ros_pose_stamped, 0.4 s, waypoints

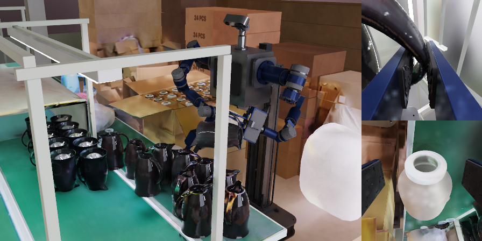R 270 -64 98, 15 -47 -87, 98 16 8, 76. L 265 241 399, 85 -22 48, -50 -4 86, 11. Camera 1330 1418 946, -52 -78 -34, -83 56 0
right_pose: {position: {x: 0.2697, y: -0.0641, z: 0.0976}, orientation: {x: 0.633, y: 0.730, z: -0.136, w: 0.218}}
right_gripper: {position: 0.0758}
left_pose: {position: {x: 0.2651, y: 0.2415, z: 0.3993}, orientation: {x: 0.427, y: 0.277, z: 0.582, w: 0.634}}
left_gripper: {position: 0.0112}

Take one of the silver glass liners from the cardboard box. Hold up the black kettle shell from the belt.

right_pose: {position: {x: 0.2715, y: -0.0799, z: 0.1261}, orientation: {x: 0.660, y: 0.743, z: -0.114, w: -0.002}}
right_gripper: {position: 0.0762}
left_pose: {position: {x: 0.2189, y: 0.1962, z: 0.3495}, orientation: {x: 0.426, y: 0.331, z: 0.516, w: 0.665}}
left_gripper: {position: 0.0000}
